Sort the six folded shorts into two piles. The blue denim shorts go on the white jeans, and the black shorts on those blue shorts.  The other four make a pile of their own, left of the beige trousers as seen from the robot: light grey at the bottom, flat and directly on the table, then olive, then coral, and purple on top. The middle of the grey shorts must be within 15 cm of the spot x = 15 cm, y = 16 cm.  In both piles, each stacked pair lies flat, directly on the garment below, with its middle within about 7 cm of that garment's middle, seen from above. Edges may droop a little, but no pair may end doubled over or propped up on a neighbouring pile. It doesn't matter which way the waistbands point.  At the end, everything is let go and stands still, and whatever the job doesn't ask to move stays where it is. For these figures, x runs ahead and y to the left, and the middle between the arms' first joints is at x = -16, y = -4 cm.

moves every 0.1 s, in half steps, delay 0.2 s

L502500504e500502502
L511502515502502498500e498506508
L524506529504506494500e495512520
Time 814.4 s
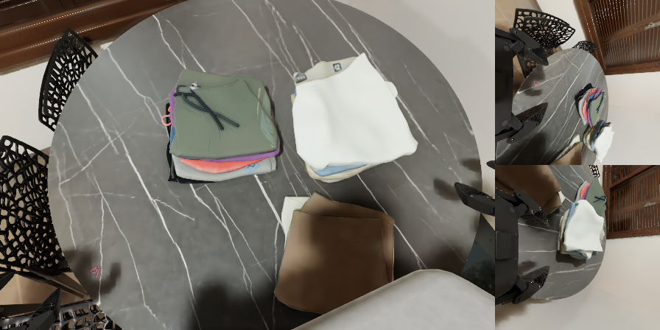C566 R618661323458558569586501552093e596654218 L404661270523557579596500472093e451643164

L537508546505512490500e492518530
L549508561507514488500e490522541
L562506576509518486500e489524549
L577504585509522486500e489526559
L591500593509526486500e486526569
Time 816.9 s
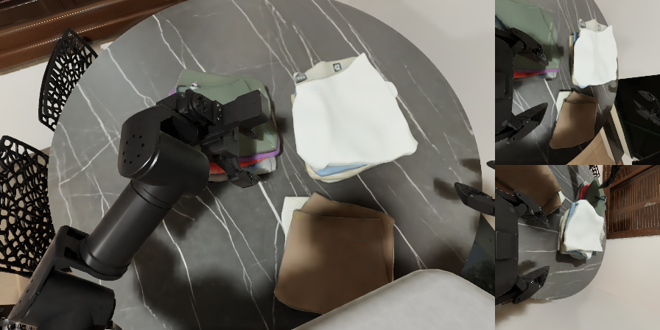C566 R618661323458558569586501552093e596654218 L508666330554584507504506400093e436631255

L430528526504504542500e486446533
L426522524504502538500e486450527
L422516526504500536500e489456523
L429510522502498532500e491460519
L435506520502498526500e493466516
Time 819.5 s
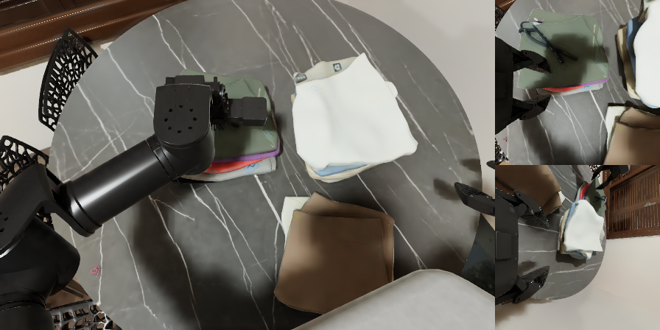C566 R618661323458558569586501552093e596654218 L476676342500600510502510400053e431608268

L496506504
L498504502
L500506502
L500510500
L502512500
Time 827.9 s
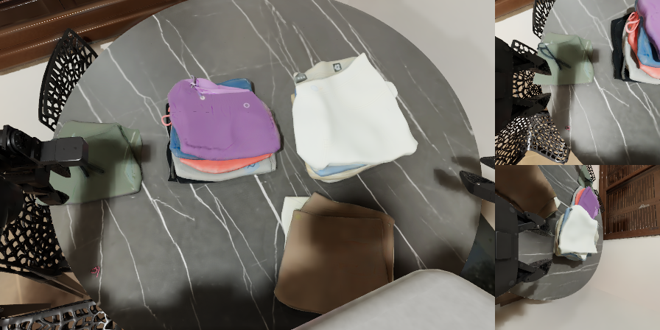C566 R614650321457558570586502551053e602652218 L394681320499600508512508401046e404622228

R484460493
R494484500e522488497
Re514494493
hold
hold
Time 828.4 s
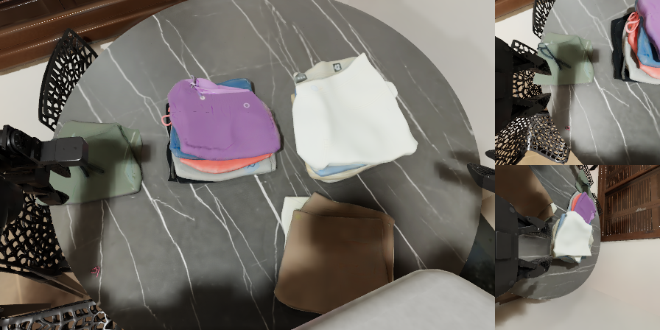C566 R610640320457558569585501552046e612648218 L394681320499600508512508401046e404622228

hold
hold
hold
L502500504e502500502
L503502516502506502500e505502510
L508504533506514504500e511506519
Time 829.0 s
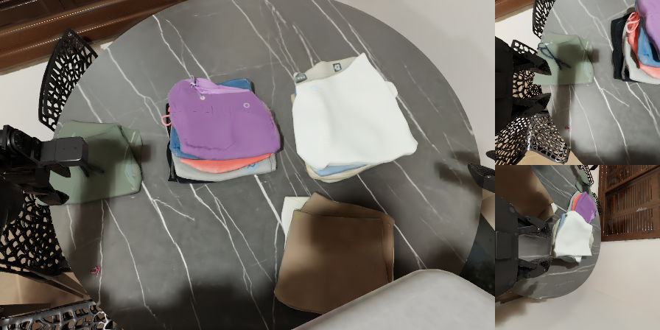C566 R610640320457558569585501552046e612648218 L394681320499600508512508401046e405622228

L517508547508520506500e518510527
L525508560510524509500e524510535
L536510570512530509500e529510544
L547508579512536509500e533508550
L559508584511542511500e539504558
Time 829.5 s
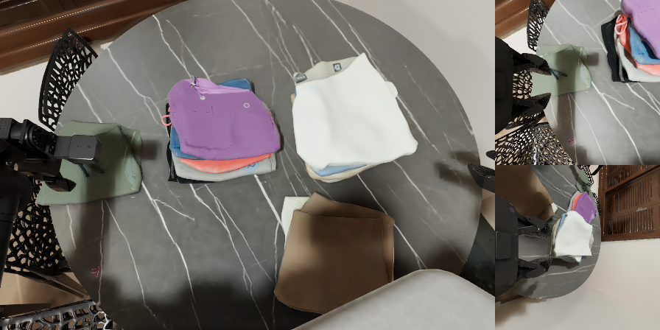C566 R611640320457558569585501552046e612648218 L397682331495599515495515401046e408623234

L573504584511546511500e542500563
L587502581509548511500e546494565
L598500576507550510500e548488567
L606498568505554510500e550482567
L609498556501554510500e552476565
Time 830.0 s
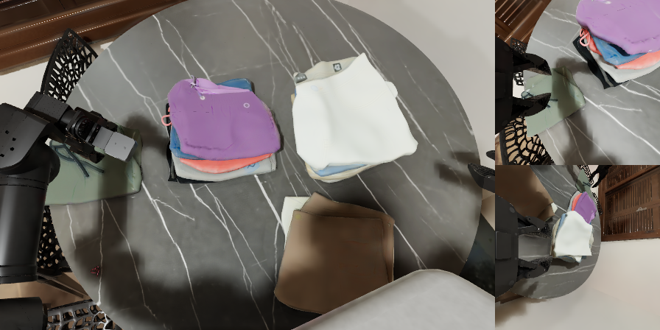C566 R611640320457558569585501552046e612648218 L414683351493596527455521413046e418623248

L610496542499552510500e553472561
L606494530500552508500e551472553
L597494518498548508500e547470547
L584492507496542508500e544470543
L572492500494538508500e538472536
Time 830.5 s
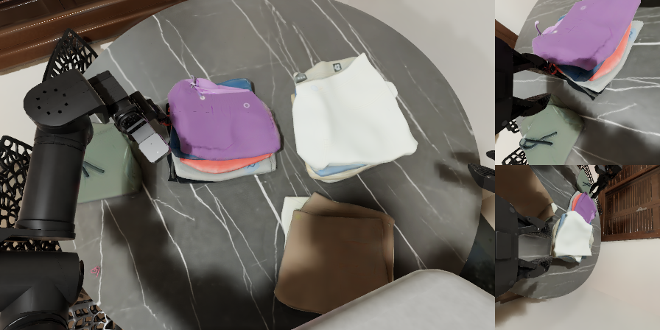C566 R611640320457558569585501552046e612648218 L440683362499595530419517444046e430617263

L566494496494532504500e534476528
L552498495496524502500e525484519
L526500496498514502500e514492509
L510500497e506498504
L506502498
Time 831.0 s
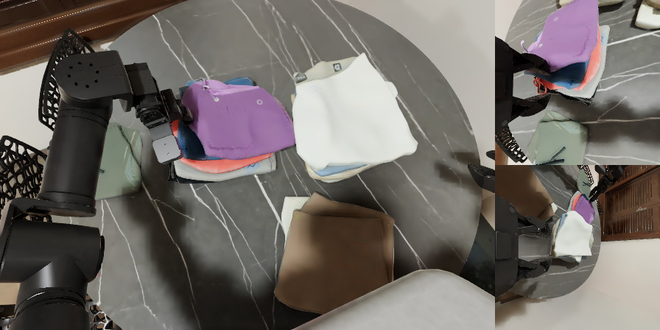C566 R611640320457558569585501552046e612648218 L455682362502597526406510468046e438611270

hold
hold
hold
hold
hold
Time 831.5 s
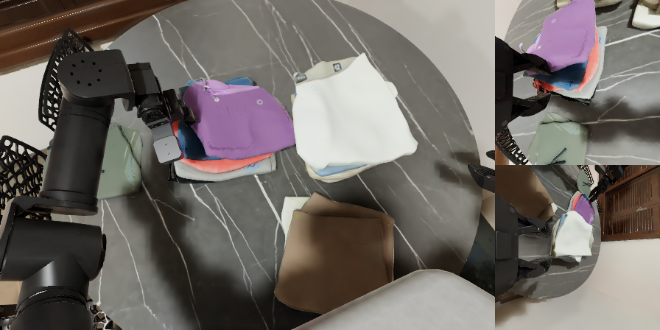C566 R611640320457558569585501552046e612648218 L456682361502597526405510469046e438611270

hold
hold
hold
L504496504e500498500
L515486511504500500500e498494502
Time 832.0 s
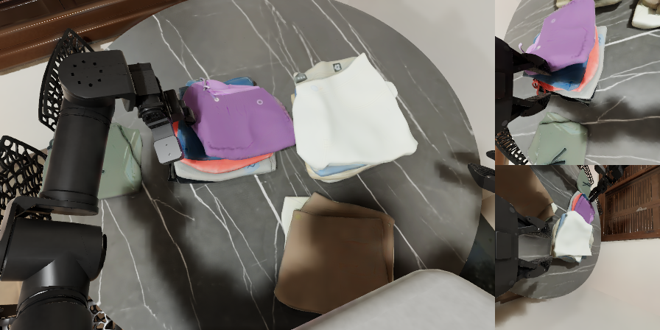C566 R611640320457558569585501552046e612648218 L456682361502597526405510469046e439611271

L533478518506502500500e496488504
L541478514506504502500e492482506
L544486507e490478505
L536500496498502504500e490478505
L525512485496500504500e490480503
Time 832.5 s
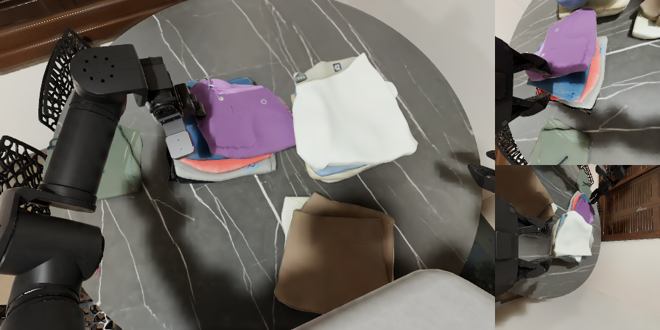C566 R611640320457558569585501552046e612648218 L464678364503596529405512470046e438609271

L513514485496498504500e488486501
L501514486496500504500e492490500
L496506494e496494502
L494500500
L496498502
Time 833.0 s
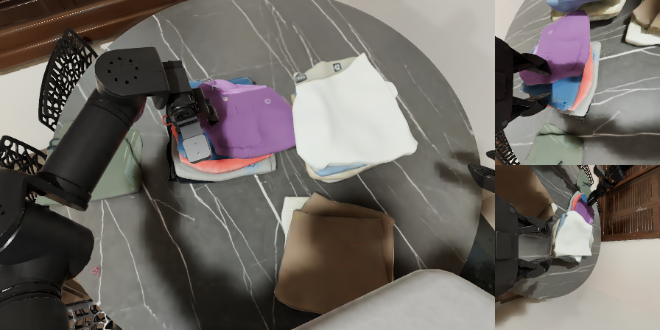C566 R611640320457558569585501552046e612648218 L470680361502597525405510470046e436605272

hold
hold
hold
hold
hold
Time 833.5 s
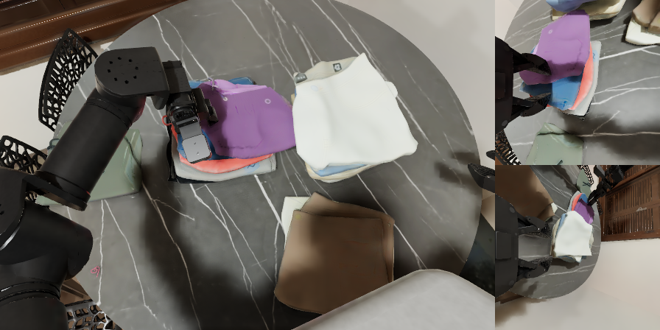C566 R611640320457558569585501552046e612648218 L470680361502597525405510470046e436605272

hold
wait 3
L500498500
L500494500
L500492500
L498492500
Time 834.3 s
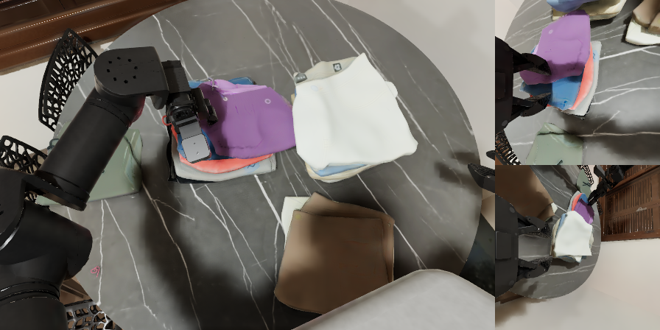C566 R611640320457558569585501552046e612648218 L470680361502597525405510470046e436605272

L498492500
L500494500
L504496502500498500500
L506498502
L510498503500496500500
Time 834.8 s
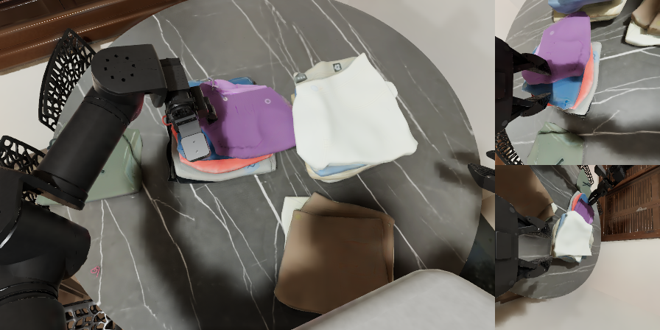C566 R611640320457558569585501552046e612648218 L469679361502597525405510469046e435604272

L510500503
L512500501500498500500
L510502501
L510502501500498500500
L510502501500496500500
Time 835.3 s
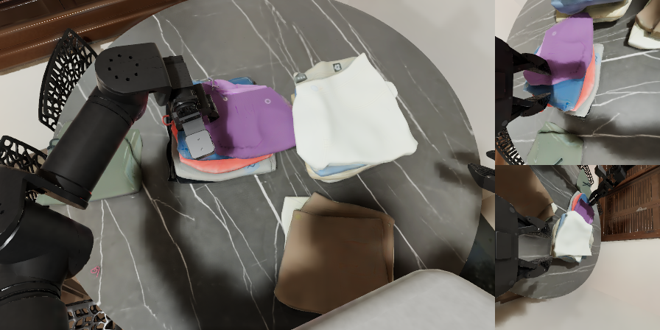C566 R611640320457558569585501552046e612648218 L470678362501597526406510467046e436605272

L510502501
L514502501498498500500
L512502501498496500500
L508500502
L508500502
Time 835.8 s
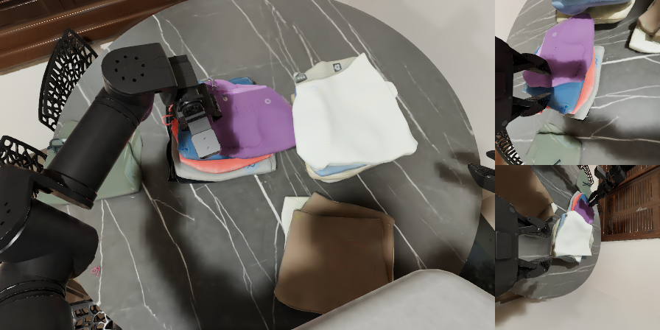C566 R611640320457558569585501552046e612648218 L472678362500597526407509465046e437605272

L510500501500498500500
L510500503500496500500
L512502501
L512502501500496500500
L508502500
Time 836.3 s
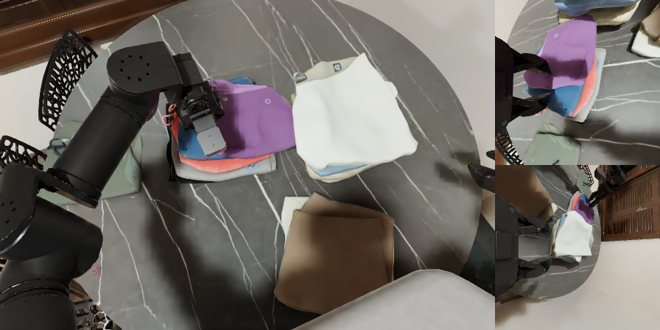C566 R611640320457558569585501552046e612648218 L474678363499597526408509462046e439605273

L506504498
L504508498
L504510498
L504510498
L504510498
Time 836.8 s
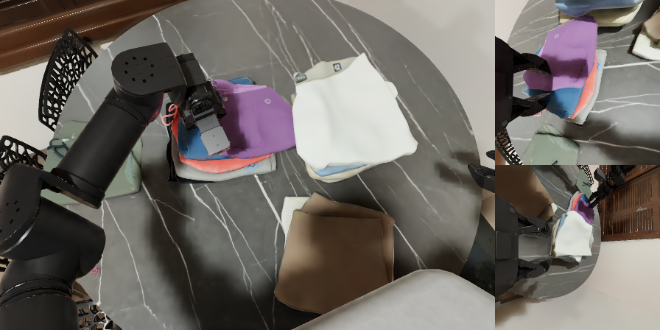C566 R611640320457558569585501552046e612648218 L474678364499597526409510460046e440606273

L502512498
L502512498
L502512498
L504512498
L504512498
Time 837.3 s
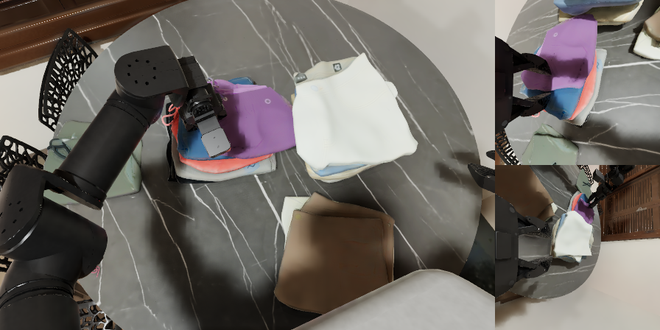C566 R611640320457558569585501552046e612648218 L474680364499597526409510460046e440607273

L502508498
L502508498
L502510498
L502512498
L502512498
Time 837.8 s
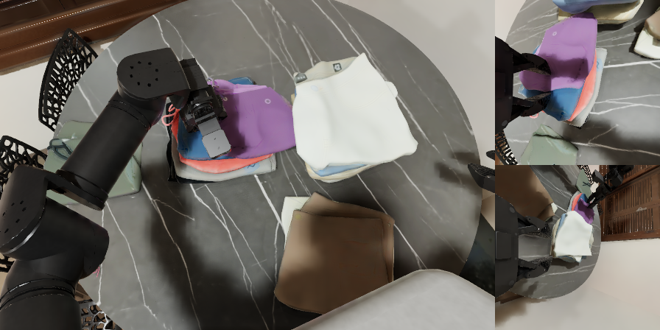C566 R611640320457558569585501552046e612648218 L475682364499597526409510460046e440607273

L500500500
L500500500
hold
hold
hold
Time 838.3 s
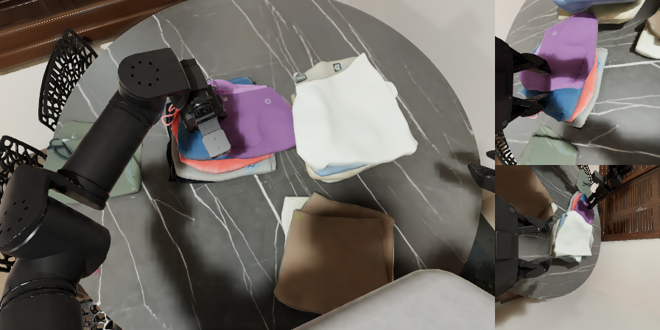C566 R611640320457558569585501552046e612648218 L475682364499597526409510460047e441607273

L502502498500500500460
L502500498500500500460
L502504498500500500461
L502506494500502500469
L504508494500502500472
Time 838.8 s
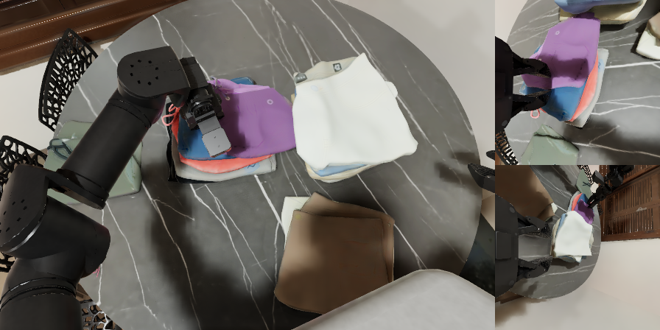C566 R611640320457558569585501552046e612648218 L474681365499596527409510459032e441606273

L502508496498500498472
L502508496498500498474
L502506496498500500475
L502504496500500500475
L502504496
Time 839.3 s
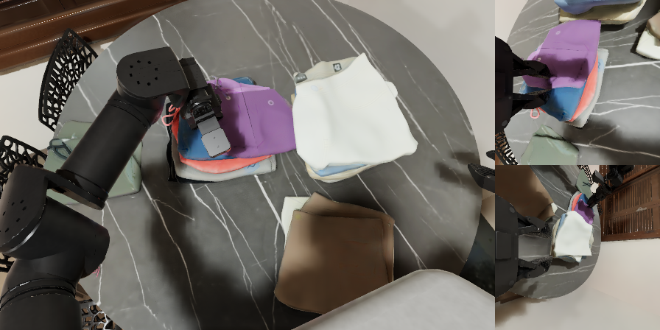C566 R611640320457558569585501552046e612648218 L474681365499596527409510460027e441607273

L500500500
hold
hold
hold
hold
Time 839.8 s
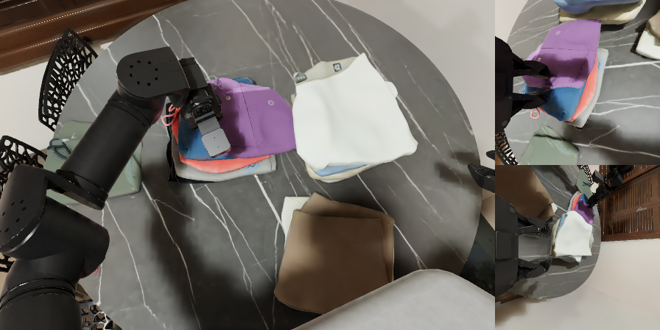C566 R611640320457558569585501552046e612648218 L474681365499596527409510460026e441607273

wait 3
L500498500
L500494500
L500494500
L500496500
hold
hold
L500494500
L500492500
L500494500
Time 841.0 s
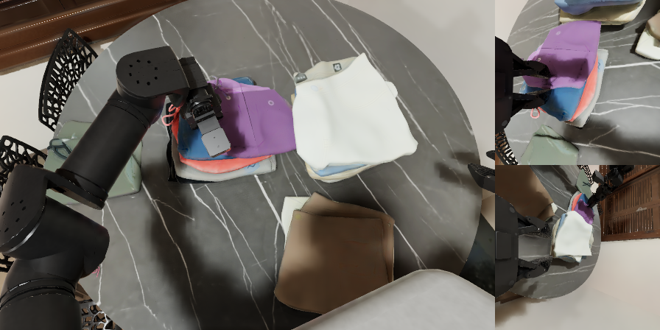C566 R611640320457558569585501552046e612648218 L475681365499596527409510460026e441606273

hold
hold
hold
hold
L500500500500500500480
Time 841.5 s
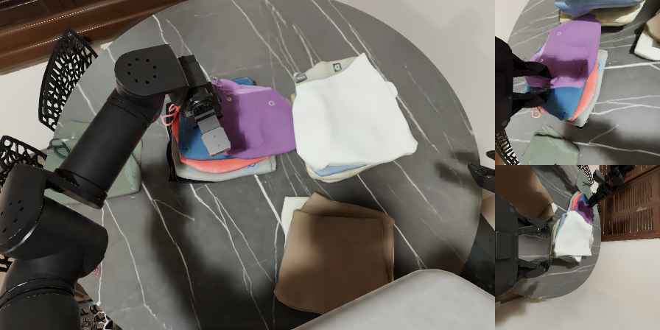C566 R611640320457558569585501552046e612648218 L475680365499596527409510460023e440606273

L500498500500500500488
L500496500500500500492
L500496500500500500492
L502496502502500500492
hold
hold
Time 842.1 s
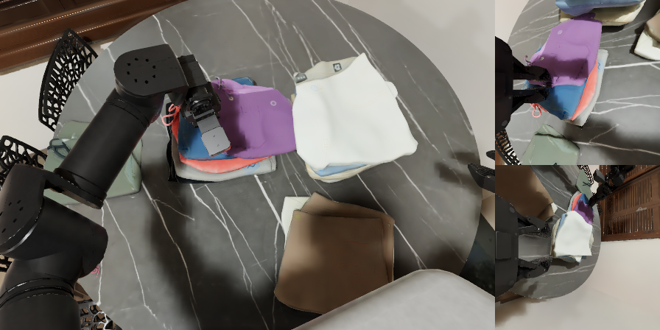C566 R611640320457558569585501552046e612648218 L474679364499596527409510460010e440606273

hold
L490494499
L478488499500502500492
L470486496500504500492
L466484500
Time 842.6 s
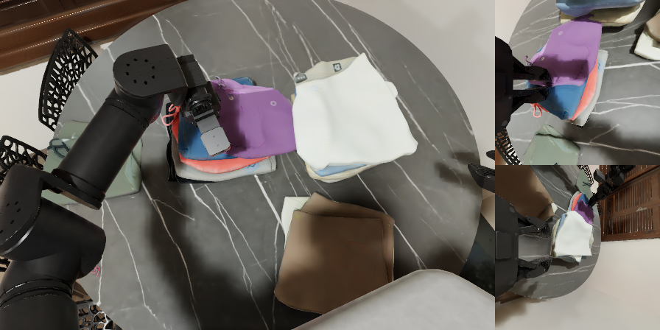C566 R611640320457558569585501552046e612648218 L474679364499596527409510460010e439606273

L468482500500502500492
L470480500500504500492
L478486503
L476492503
L472496500502502500492
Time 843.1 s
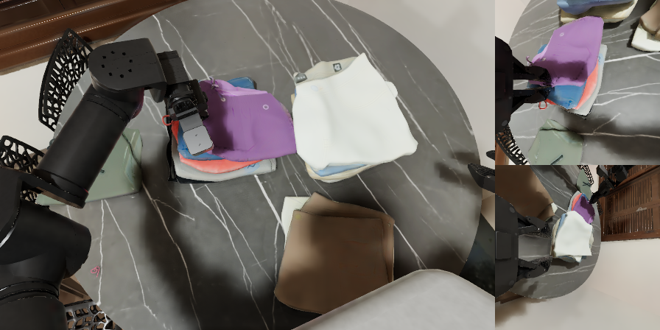C566 R611640320457558569585501552046e612648218 L468676363500596526407510464009e435604272

L464494500
L460494500500504502492
L464494498
L460496498500502502492
L460500498502502502492
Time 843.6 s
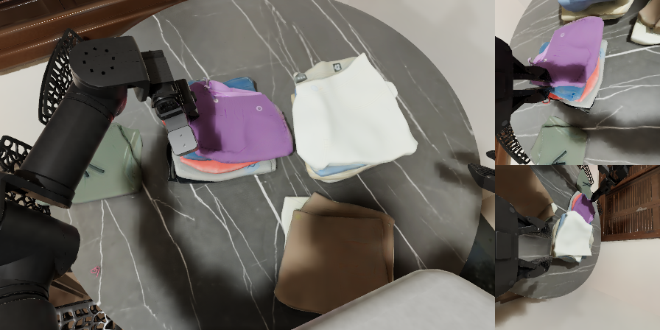C566 R611640320457558569585501552046e612648218 L462675363502596527406511467009e432602271

L458502500502502502492
L460502498500504502492
L460502496
L458502498500502502492
L458504498
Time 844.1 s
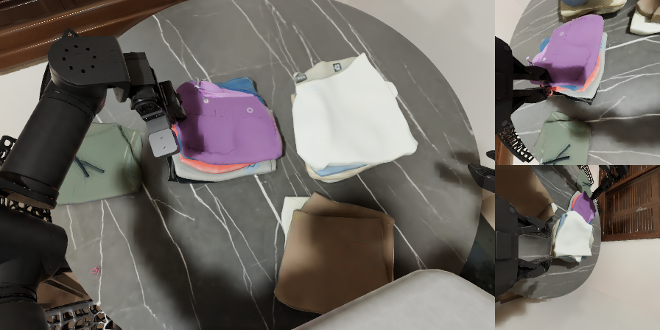C566 R611640320457558569585501552046e612648218 L455675362503596527405511470009e430600270

L470500498500500502492
L470500498500502502492
L466502498
L458504498500502504492
L458504496500504504492
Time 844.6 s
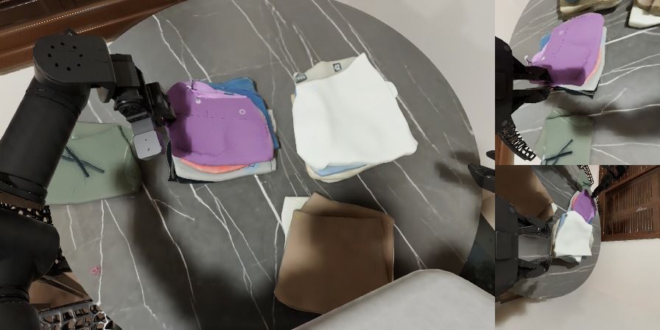C566 R611640320457558569585501552046e612648218 L449675361504596527404512473009e428599270

L456504495
L454504495500502502492
L466504496
L478500497500498504520
L488498499500498504520
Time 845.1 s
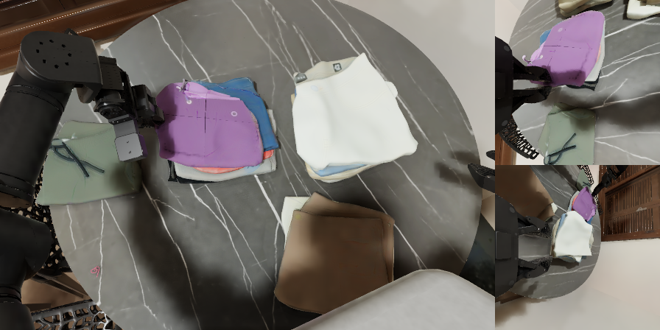C566 R611640320457558569585501552046e612648218 L442676361505596527403512477009e427596270

L490492499500500502535
L496486500500500500525
L474466470500500500516
L451452441500498500506
L434448428
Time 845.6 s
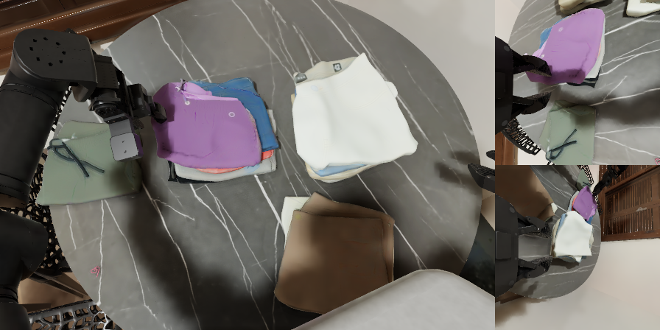C566 R611640320457558569585501552046e612648218 L440674359504596526403510477043e424595268

L440448426
L440446426
L438446426
L438448424
L440448424
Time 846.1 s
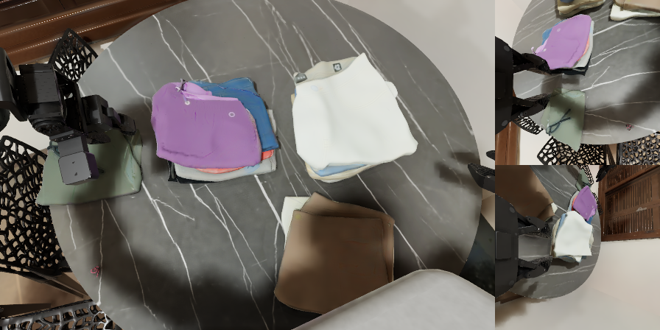C566 R611640320457558569585501552046e612648218 L427660341505596526404511476046e406595252

L455462445
L470478468
L483484479
L481484479
L481482479
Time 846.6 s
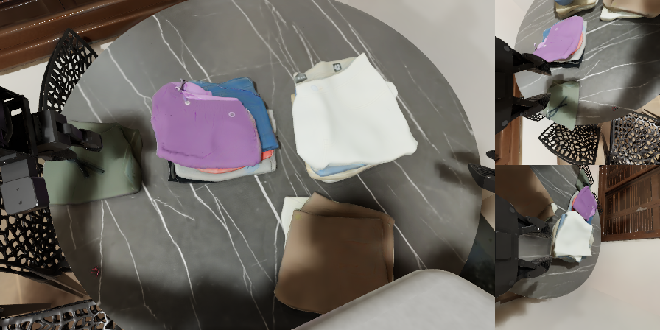C566 R611640320457558569585501552046e612648218 L417651328504596526404511476046e397591239

L479482481
L481484483
L485488485
L470470462
L452452437
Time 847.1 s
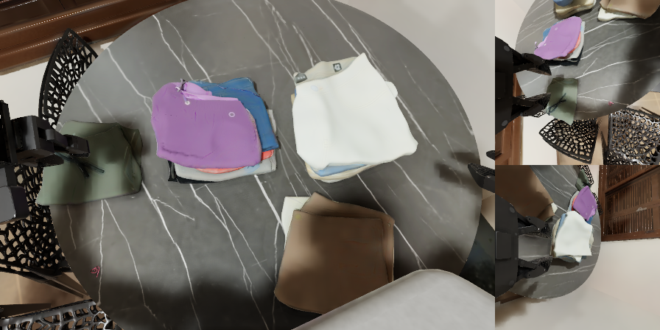C566 R611640320457558569585501552046e612648218 L414648323504596526404511476046e395589235

L456464457
L481488487
hold
hold
R498502504e500500504
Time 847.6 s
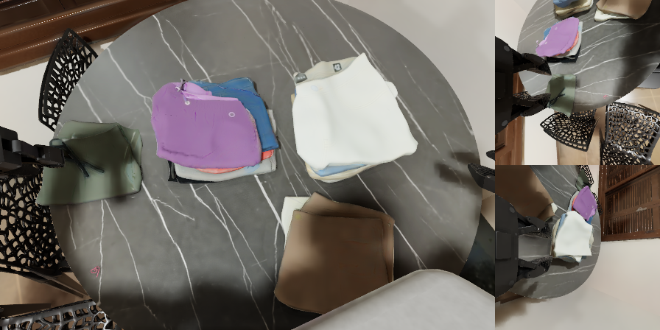C566 R611640320457558569585501552046e612648218 L407642315504596526404511476046e392586227

R489504513500496498500e497502510
R478510531502490496500e493504522
R463512548504484494500e488506533
R446516559504480494500e483506545
R430518572507476490500e479506555
R411518583509470488500e474504563
R391514590511466485500e470502572
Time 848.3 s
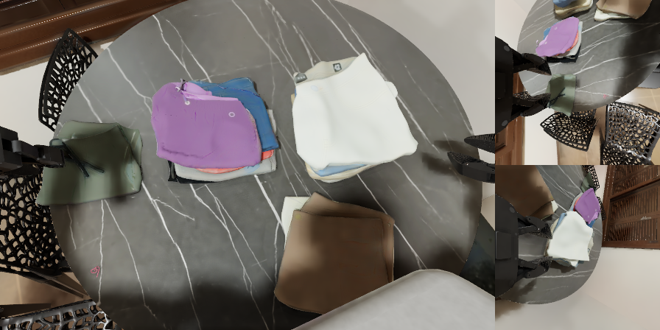C566 R602643330453559566578494562046e610649225 L407642315504596527404510476046e392586227

R372510595515462481500e467496578
R350506593517456479500e463492582
R333502588519450475500e461484588
R315496581524446471500e459478590
R304492569528444468500e459472590
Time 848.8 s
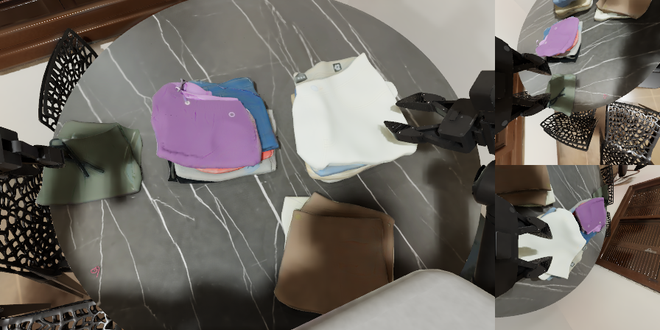C566 R572647352443561555551473582046e602648243 L407642315504596526404510476046e392586227

R297494552532442466500e457464586
R294496534534440464500e457458584
R299506514534438460500e457450582
R312512497535438456500e457444580
R333526484535438456500e458440574
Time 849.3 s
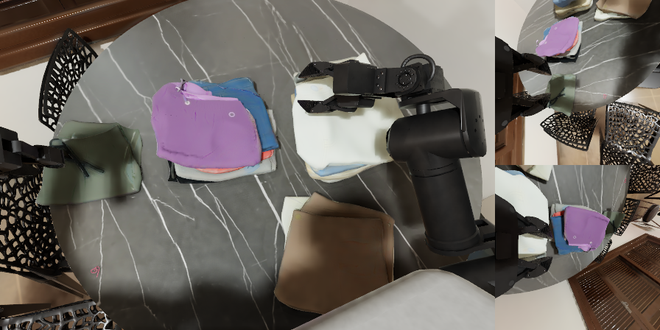C566 R524647365438566542494442581046e592640264 L407642315504596526404510476046e392586227

R357538476535438454500e460438566
R391552474533440452500e464436560
R421560473531442452500e467434554
R455566479527446451500e469434546
R487568485525452451500e474436541
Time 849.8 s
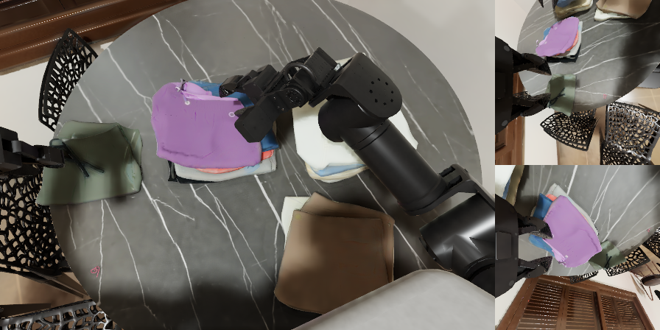C566 R488657360447578532433438541046e583625280 L407642315504596526404510476046e392586227

R514564497521458453500e478440533
R536558504517462455500e480444529
R551548513514468459500e483448523
R559536519512474463500e487454519
R561526520510480469500e489460515
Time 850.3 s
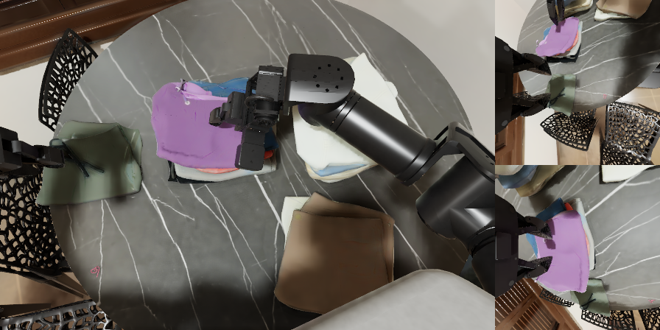C566 R489674357469590529405468498046e576611289 L407642315504596526404510476046e392586227

R553516519508486474500e493468512
R543510517505490480500e494476508
R527502512503494488500e496484506
R508498506e498492502
R500498504
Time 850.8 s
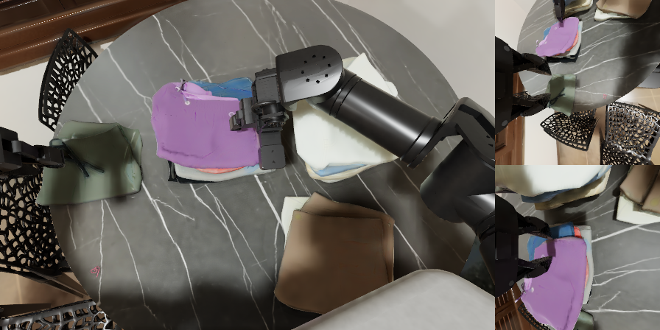C566 R502680360486594531402491483046e574603292 L407642315504596526404510476046e392586227

hold
hold
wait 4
R504498500502502498500
R508498500504502494500
R510502499504502494500
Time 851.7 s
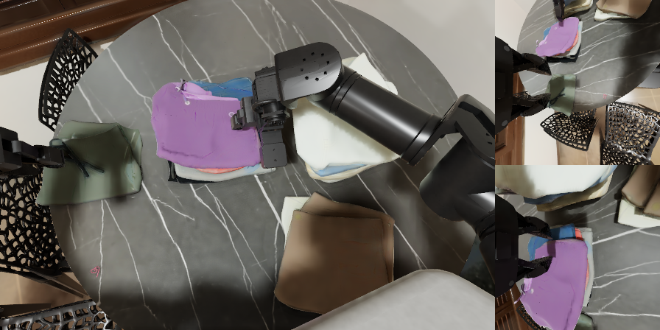C566 R503680361487594532402492482046e574602292 L407642315504596526404510476046e392586227

R512504499504502494500
R510506499
R508504498502502496500
R510504501504502494500
R512504499504502492500
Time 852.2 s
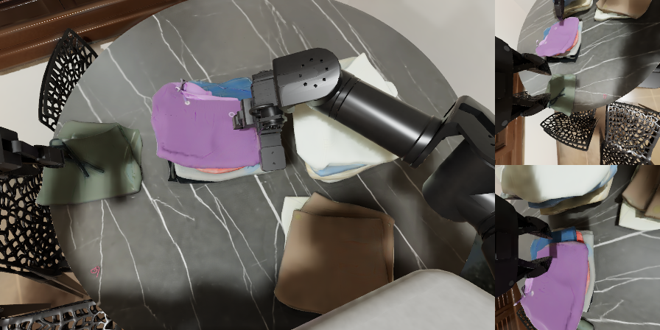C566 R504679361491593536401497483046e575603292 L407642315504596526404510476046e392586227

R512506499504502494500
R508508498
R506514496e502496502
R502514498e500494502
R504510500
